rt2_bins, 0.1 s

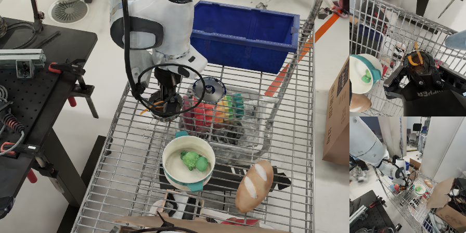R 610 129 12, -4 -13 -99, -45 89 -9, 47. Camera 796 -420 823, -16 53 -83, 96 28 0

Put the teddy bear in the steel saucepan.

0 129 128 129 128 128 128 114
